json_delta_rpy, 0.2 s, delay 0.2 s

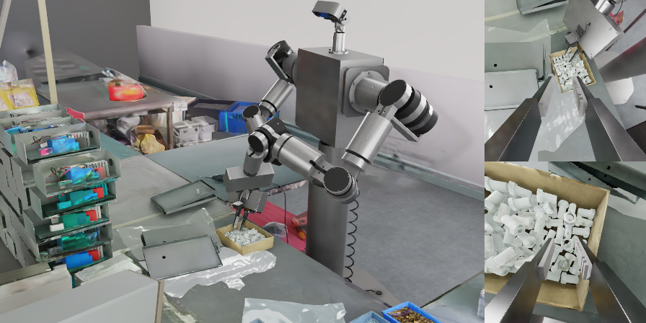R 376 7 47, 39 20 -90, 48 -88 1, 24. L 406 143 226, -5 -55 -83, -100 6 3, 22. Camera 951 1612 924, -32 -88 -34, -94 35 0

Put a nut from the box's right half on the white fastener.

{"right": {"position": {"x": 1.0, "y": -0.5, "z": -8.1}, "rotation": {"roll": 0.0, "pitch": 0.0, "yaw": 0.2}}}
